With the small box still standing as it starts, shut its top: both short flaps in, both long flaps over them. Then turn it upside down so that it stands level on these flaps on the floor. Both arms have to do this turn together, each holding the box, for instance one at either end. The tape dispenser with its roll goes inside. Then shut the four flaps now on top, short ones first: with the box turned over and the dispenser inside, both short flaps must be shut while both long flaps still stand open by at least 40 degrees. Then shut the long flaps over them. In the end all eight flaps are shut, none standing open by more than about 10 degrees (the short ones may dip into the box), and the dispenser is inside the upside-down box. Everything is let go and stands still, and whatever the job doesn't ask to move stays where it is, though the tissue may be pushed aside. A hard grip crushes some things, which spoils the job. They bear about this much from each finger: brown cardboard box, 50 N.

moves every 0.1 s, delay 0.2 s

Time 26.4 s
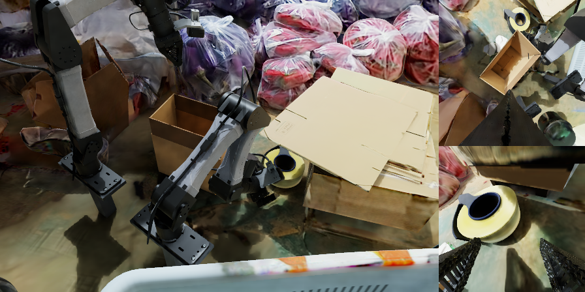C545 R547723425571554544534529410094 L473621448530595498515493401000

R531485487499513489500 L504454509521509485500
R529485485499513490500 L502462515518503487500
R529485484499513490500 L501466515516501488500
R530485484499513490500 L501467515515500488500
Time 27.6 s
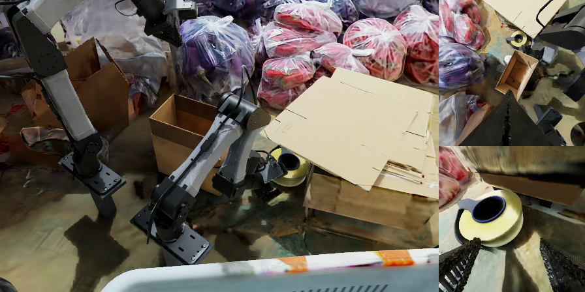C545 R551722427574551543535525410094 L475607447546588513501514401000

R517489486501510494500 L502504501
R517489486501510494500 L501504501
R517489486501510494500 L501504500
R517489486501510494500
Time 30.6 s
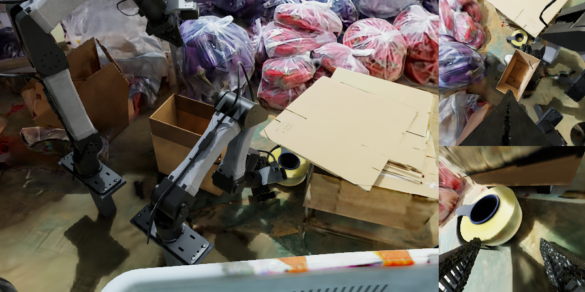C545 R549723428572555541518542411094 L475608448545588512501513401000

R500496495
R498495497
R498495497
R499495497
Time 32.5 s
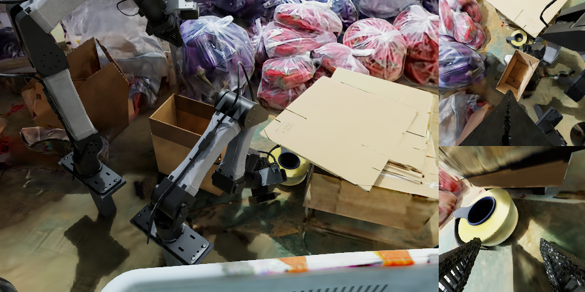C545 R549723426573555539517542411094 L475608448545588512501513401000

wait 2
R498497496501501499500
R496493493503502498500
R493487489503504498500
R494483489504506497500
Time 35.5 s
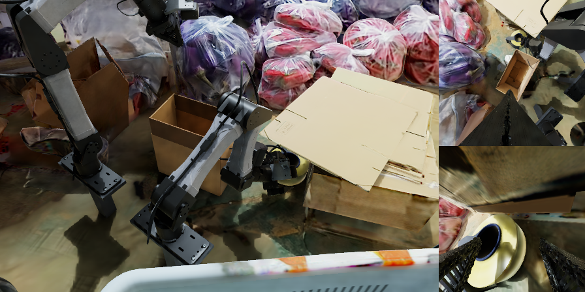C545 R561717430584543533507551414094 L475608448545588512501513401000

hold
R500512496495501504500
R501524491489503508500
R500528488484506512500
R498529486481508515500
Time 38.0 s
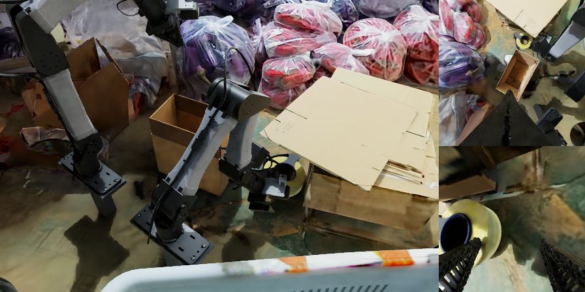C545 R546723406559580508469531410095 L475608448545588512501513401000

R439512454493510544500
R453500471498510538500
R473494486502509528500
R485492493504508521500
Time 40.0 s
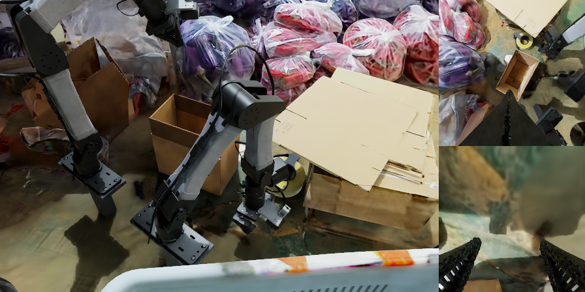C545 R528727389504600497443500418095 L475608448545588512501513401000

hold
R514493506501498489500
R526485510503497478500
R535474516505496467500
R543465524507495459500
R548459531508493455500
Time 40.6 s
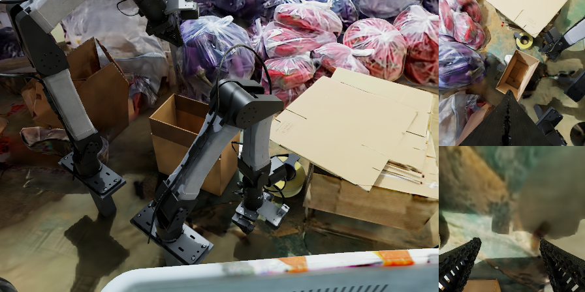C545 R529724389518598499447509416095 L475608448545588512501513401000

R550455534508493452500
R553455538509493451500
R553454540509492451500
R552461540508492454500
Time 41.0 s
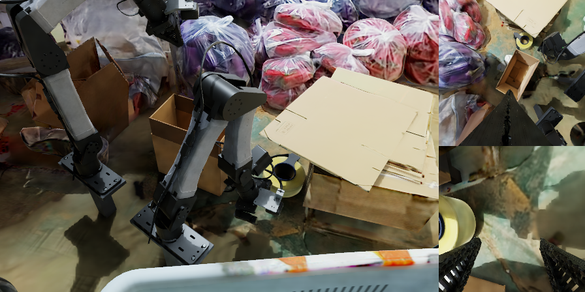C545 R535716396548587506460528413095 L475608448545588512501513401000

R545472537506492458500
R539484533504493464500
R538488536504494467500
R538492538504495471500
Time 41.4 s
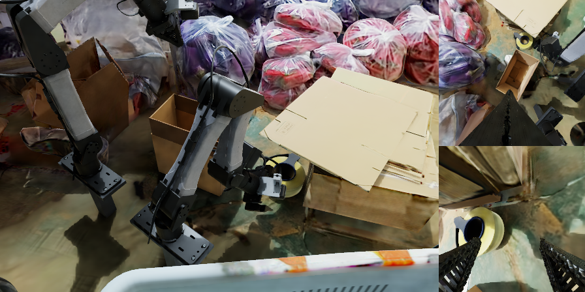C545 R545713404573567515480541411095 L475608448545588512501513401000

R533498535503495476500
R526501528502497482500
R521503522502498486500
R516500517502499489500
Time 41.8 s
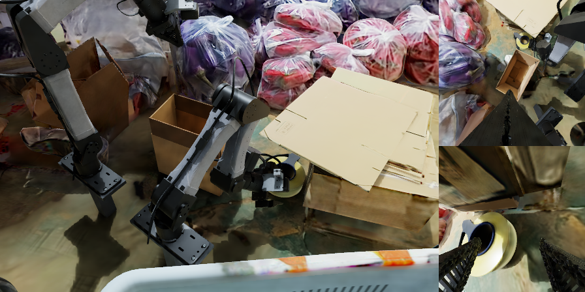C545 R553717414582553521494545411095 L475608448545588512501513401000

R513499513502500491500
R508497508501500493500
R506496505501501493500
R504497503501501494500
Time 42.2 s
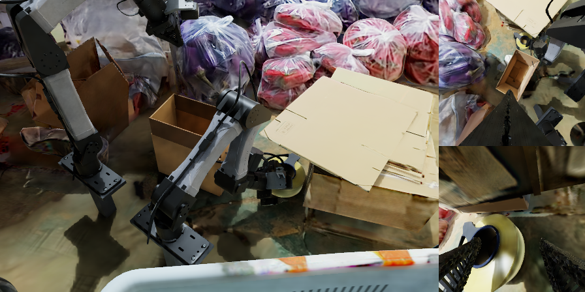C545 R557718418584549522496546411095 L475608448545588512501513401000

R504497503501500494500
R504497503501500494500
R504497503501500494500
R504497503501500495500
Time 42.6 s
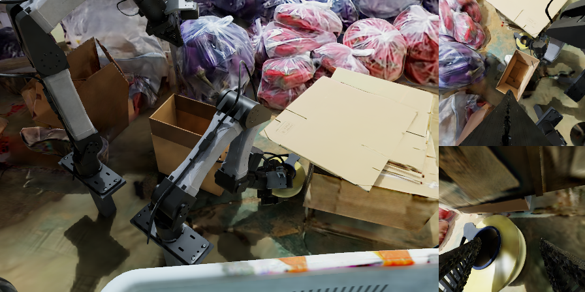C545 R557718418585549522497546411095 L475608448545588512501513401000

R504494503502500496500
R503493503502500497500
R502495502
R501498501
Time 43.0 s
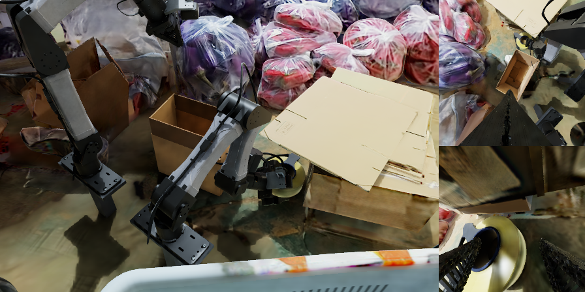C545 R558717418586545522498546411095 L475608448545588512501513401000

hold
hold
hold
R496517493493503508500
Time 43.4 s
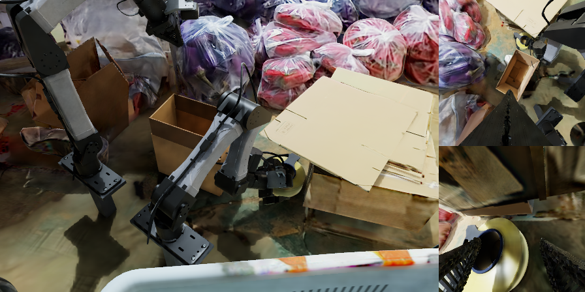C545 R558717418587544522499547412095 L475608448545588512501513401000

R493533486487506516500
R490539483481509523500
R487537481478512528500
R488524485478512527500
R486522484477511528500
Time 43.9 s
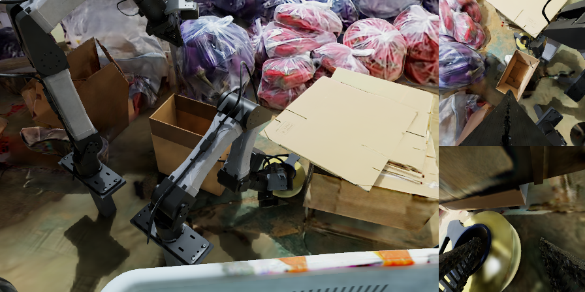C545 R558724418582556513488538408095 L475608448545588512501513401000

R488517487481509523500
R491512492486507518500
R489509490489505514500
R488507488491503511500
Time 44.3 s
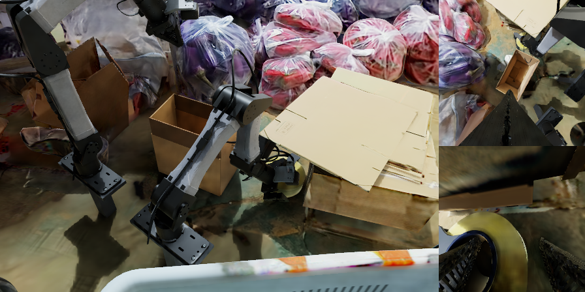C545 R561726421573568500476525406095 L475608448545588512501513401000

R483510480491502510500
R478512472490501510500
R469514460488502512500
R460517448486502514500
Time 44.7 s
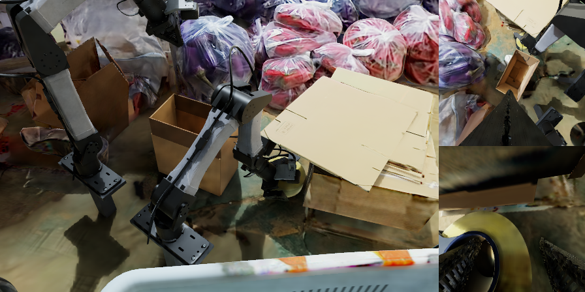C545 R561726421571570497473523406094 L475608448545588512501513401000

R455517444486502515500
R452520442486501517500
R448522442487501520500
R444523440488502523500
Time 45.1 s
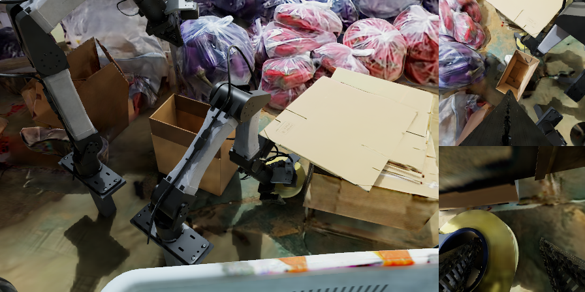C545 R556724415571571496471524407095 L475608448545588512501513401000

R437524434487503529500
R432525428486505534500
R428525425486507539500
R423525423485508543500
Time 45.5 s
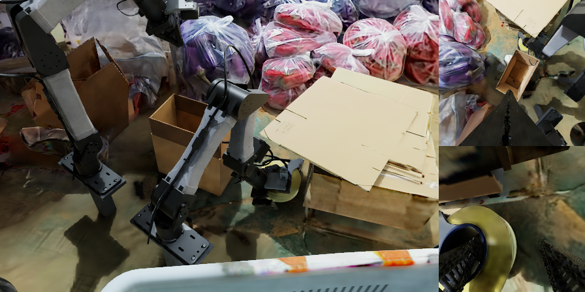C545 R549724410565576499470525408095 L475608448545588512501513401000

R420522423486509547500
R416519423486510550500
R416517424486512552500
R417515426486513552500
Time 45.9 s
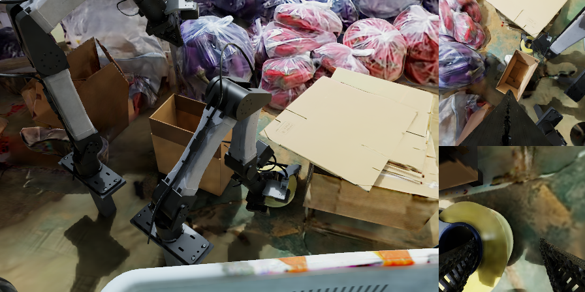C545 R543725405546589504462524410095 L475608448545588512501513401000

R428514432487513546500
R437512438488512541500
R446511443487510532500
R454510449486508525500
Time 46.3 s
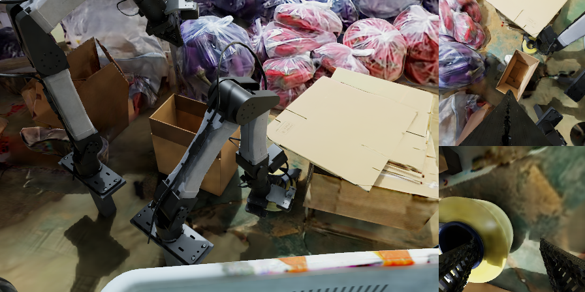C545 R540724402525596513453523415095 L475608448545588512501513401000

R453511449483507522500
R452512448482507521500
R452512448482507521500
R452512448482507521500
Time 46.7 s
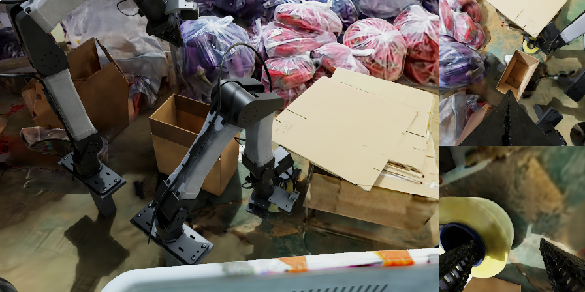C545 R540724402522596514452523415095 L475608448545588512501513401000

R452511448482507521500
R452512448482507521500
R454511450482507520500
R455511450482506520500
R455511450482506520500
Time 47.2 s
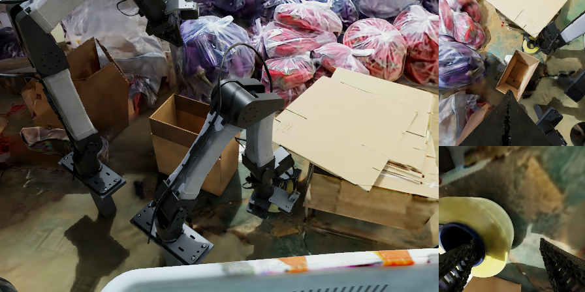C545 R540724402522597515452524416095 L475608448545588512501513401000

R454511451482506520500
R454511450481506520500
R454511450481506520500
R454511450481506520500
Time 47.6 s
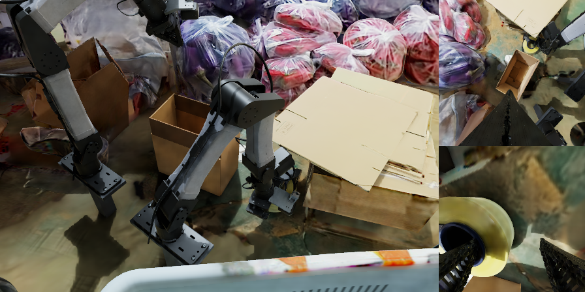C545 R540724402522597515452524416095 L475608448545588512501513401000

R453511450481506520500
R453511450481506520500
R453511450481506520500
R500500500500500500500
hold
R498501498
R497501496
R496501497
R496502497
R496502496
R496501497
R496501497
R497501497
R499504496497505497500
R500507494495509494500
R499509496492512491500
R499510497490514491500
R495511497487513495500
R490511497485511501500
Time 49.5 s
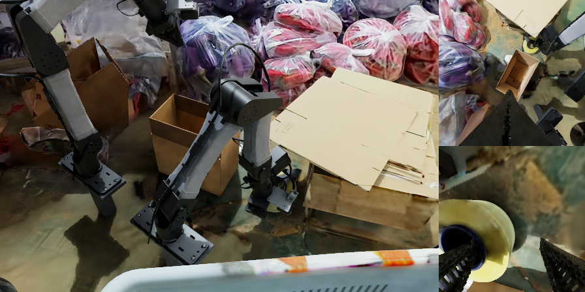C545 R541725403529595509448524418095 L475608448545588512501513401000

R493509502486508504500
R496506507489505506500
R499503510493503504500
R501501513497502502500
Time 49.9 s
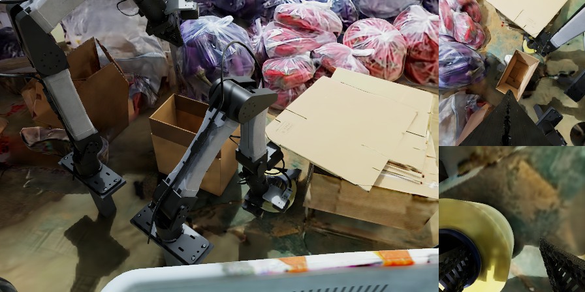C545 R540728403530595495442514420095 L475608448545588512501513401000

R498501509
R497501507
R496501506
R497500507
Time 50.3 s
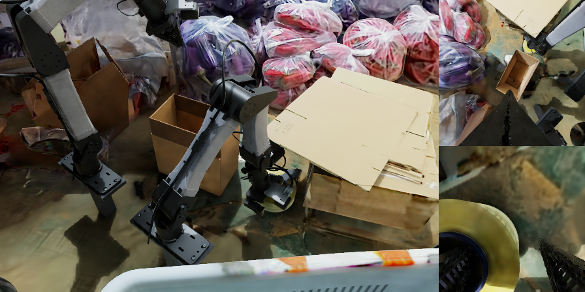C545 R541728405529595492440512421095 L475608448545588512501513401000

R498500508
R498500508
R498500508
R499500505
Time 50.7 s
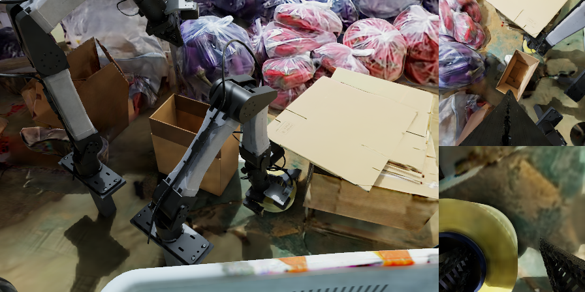C545 R541728405529595492440511421095 L475608448545588512501513401000

R498501502
hold
hold
hold
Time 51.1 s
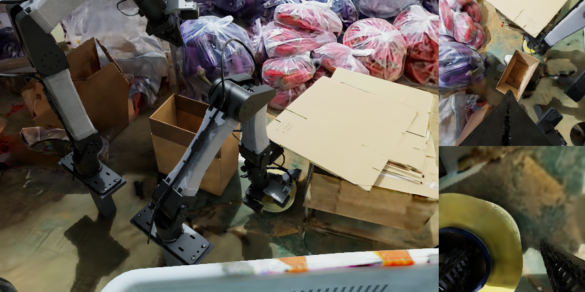C545 R541728406529595492440511421095 L475608448545588512501513401000

hold
hold
R500500501500499501460 L500500500501500500540
R500500501500499501460 L500500500501500500540
R499500500500499501460 L500500500501500500540
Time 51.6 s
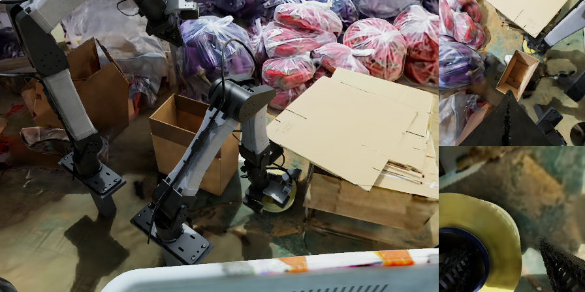C545 R541728406529595492440511421075 L475608448545588512501513401014

R493502495498499502460 L500500500501500500540
R493503495498498503460 L500500500501500500540
R493503494498498502460 L500500500501500500528
R493503494498498502460 L500500500501500500512
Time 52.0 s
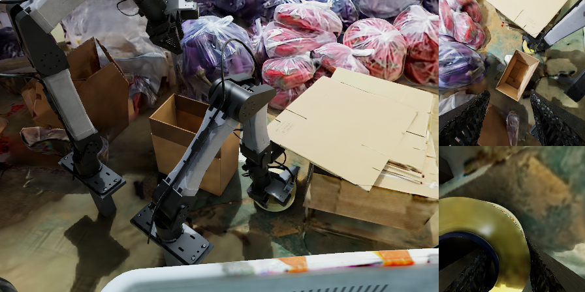C545 R542728408530595493439514422050 L475608448545588512501513401082

R493503494498498502490 L500500501501500500505
R493503494498498502490
R493503494498499502490
R493503494498499502490
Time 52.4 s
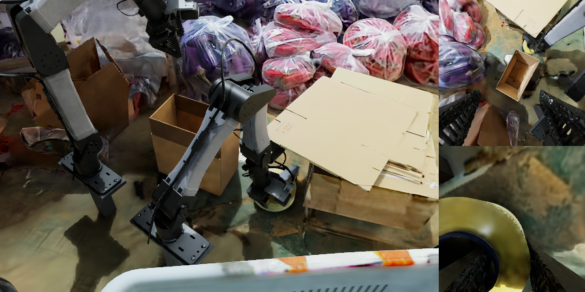C545 R542728408530595493440514421050 L475608448545588512501513401093

R493503494498499502490
R494503494498499502490
R494502495498499502490
R495502496
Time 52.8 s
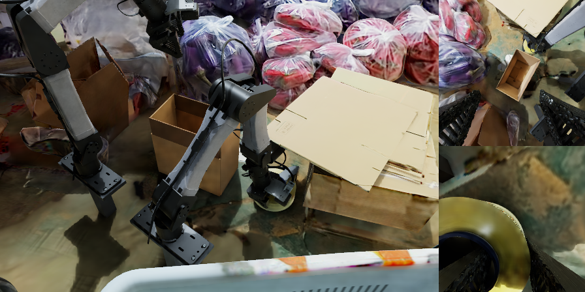C545 R542728408530595493440513421050 L475608449545588513501514401093

R494498494
R493494493
R488491487
R482489480497500503490
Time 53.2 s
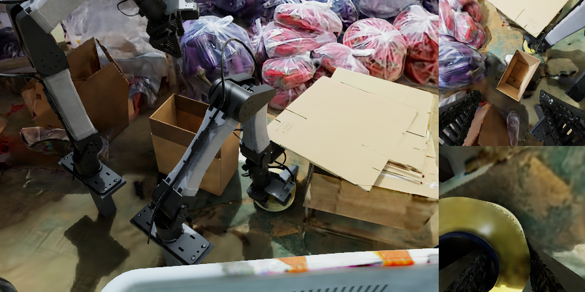C545 R542728408530595494440514421050 L475608449545588513501514401093

R474487470496501504490
R473484466496501504490
R468476460495502504490
R468467460495502502490
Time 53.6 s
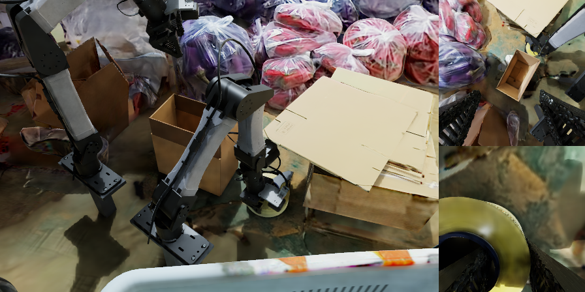C545 R530727397523597488440504420048 L475608448545588513501514401093

R474457462494494502460
R486449469496486501460
R502443480499479499460
R511440486501476497490
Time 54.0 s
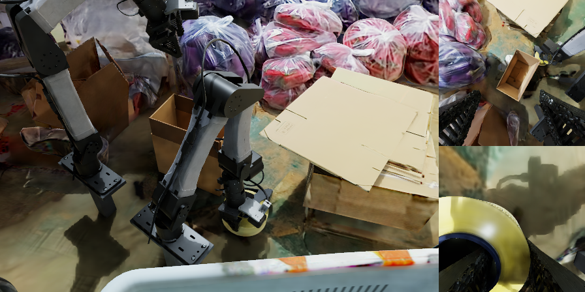C545 R512720379510597476446485417047 L475608448545588513501514401093

R514440488502473495490
R512440486501470496490
R512440486501469493490
R514440488502468491490
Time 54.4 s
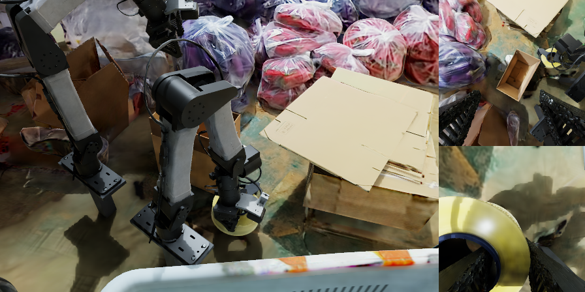C545 R511703372514597481469486406047 L475608448545588513501514401093

R519438494504469486490
R523437499506471482490
R529433509510474475490
R534428517515477470490
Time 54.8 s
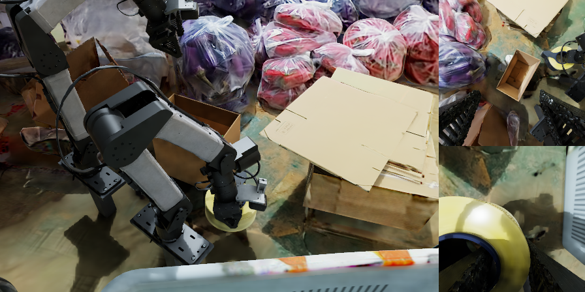C545 R511688367524596488498488401047 L475608448545588513501514401093

R540420528522482465490
R545412537528486461490
R549402548533486458490
R552390558537485455490
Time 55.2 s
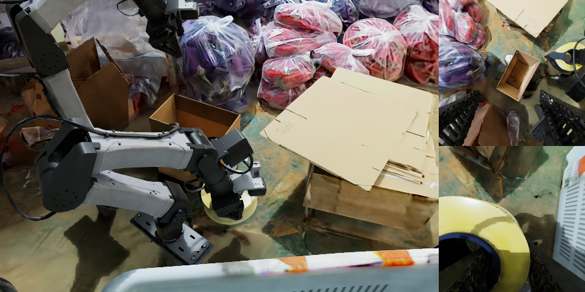C545 R512676368541591504516496401047 L475608448545588513501514401093

R551383568539479452490 L500500499498500499500
R550376576540474449490 L500500498497500498500
R543372583539468447490 L500500497496501497500
R534368589539464446490 L500501497494501496500
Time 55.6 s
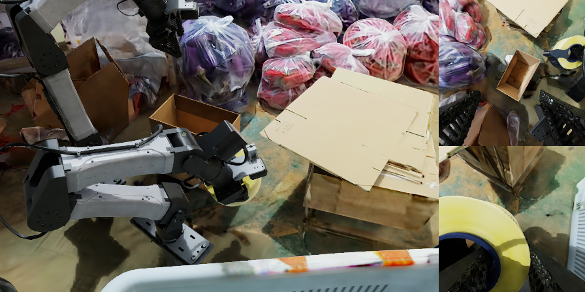C545 R517666378553580528532512406047 L475608448545588513501514401093

R523370591537460445490 L501500497493501495500
R514373591537458445490 L501499497493501494500
R504379587536458445490 L502499497493501494500
R495381584536457445490 L502499497493502494500
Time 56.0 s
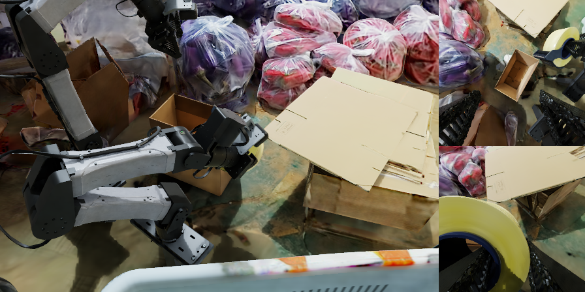C545 R520653401552557564570516430047 L474609449547588509503509400093

R487380583538457443490 L502498497493502494500
R480376583540456441490 L502498497493502494500
R472378582543455440490 L502499497493502494500
R464381582544453439490 L502500497493502494500
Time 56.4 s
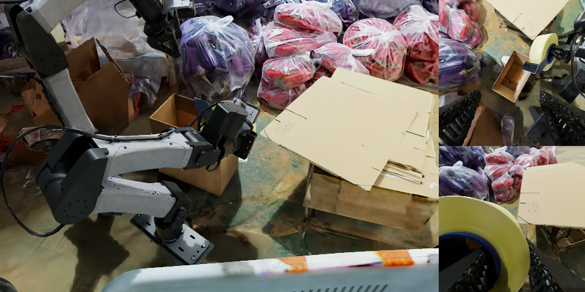C545 R518650416539545581588508453047 L474609449549587506504504400093

R457385579546453440490 L502500497494502495500
R450389577548453440490 L502499498495501495500
R446399570547455443490 L502498498496502496500
R446406562546459447490 L502498498497502496500
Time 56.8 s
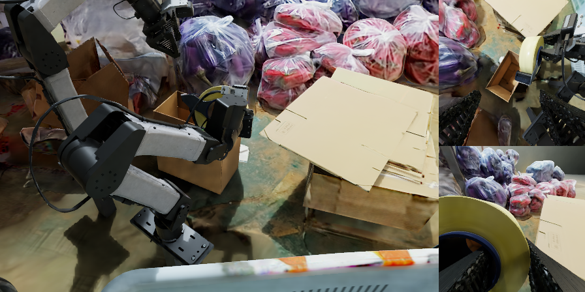C545 R511644434516524596598490486047 L473610449551586502505499400093

R454405552546465453490 L502498497498502497500
R462399546547470458490 L503498496498502497500
R472396535546477463490 L503498497498502497500
R481399521542484469490 L503497497498502497500
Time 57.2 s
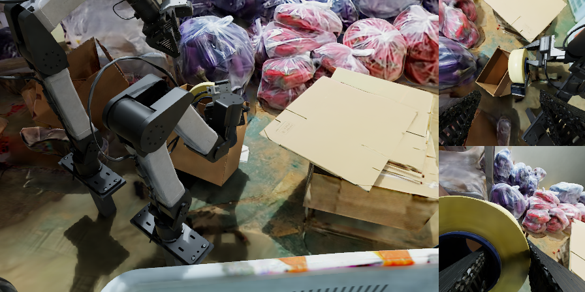C545 R501647447492515599596475512047 L473610449552585501505498400093

R490401507538491475490 L506501500499501497500
R495405503535495479490 L510504503501500497500
R497410503532496481490 L515513504501499497500
R498414503531497482490 L519518503
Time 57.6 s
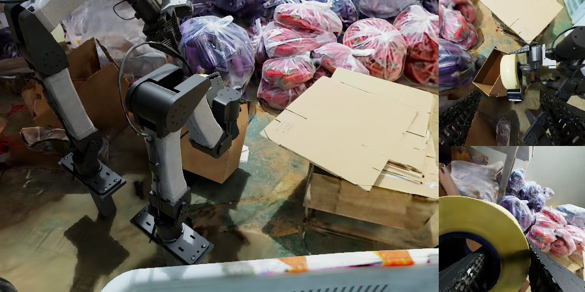C545 R498644450484507599593467517047 L474611449554584500504497400093

R498415503530497483490 L519520501
R499419501529498483490 L519518499501500499500
R498429499526499486490 L513512499
R497444496521499488490 L508508499501499500500
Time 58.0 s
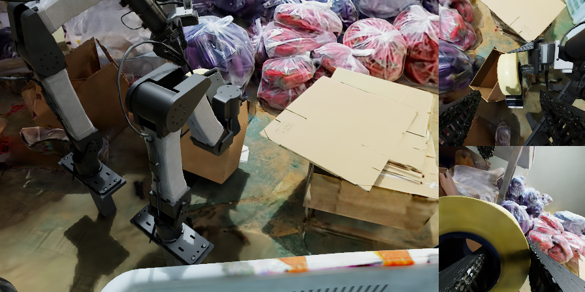C545 R498635452482498598590459516047 L479619449554584498503496400093

R498461495516500491490 L505504500
R499475496512501493490 L503501500
R501482497509502495490 L502500500
R502486498507502496490
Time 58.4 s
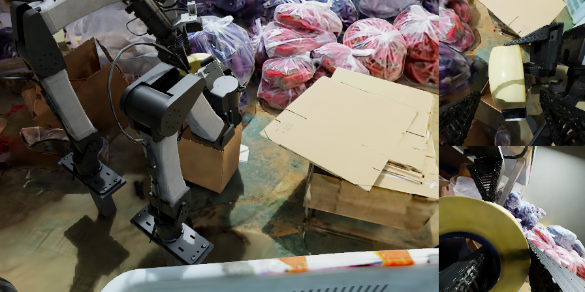C545 R497626451479489597587453513047 L480620449555584498503496400093

R502490498505502497490
R503494499503502498490
R503497500
R503500500
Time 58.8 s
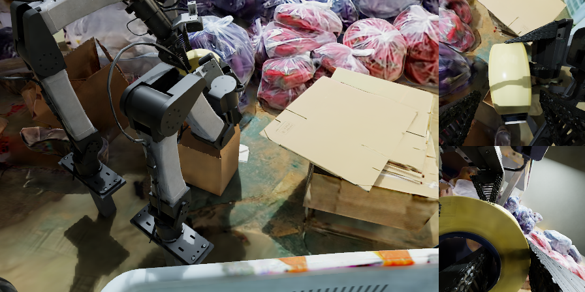C545 R497623451478484596586449511047 L481620449555583498503496400093

R502501501
R502501501
R503501501
R503502501
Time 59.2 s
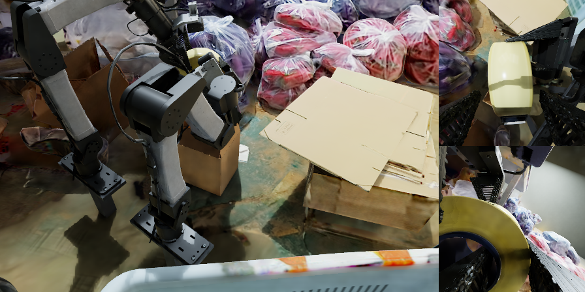C545 R497622451479483596585449510047 L481620449554584500504497400093

R501502501
hold
hold
R501502500
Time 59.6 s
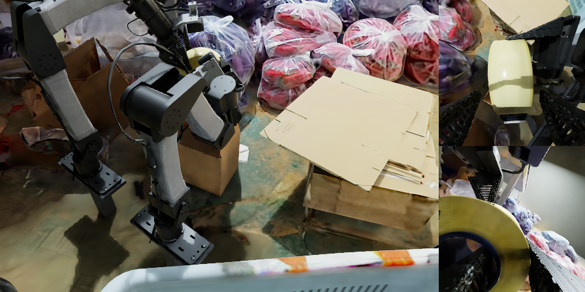C545 R497622451480483597586449509047 L480620449554584500504497400093

R501502500
L500500499500500500460
L500500499500500500460
L500500500500500500460
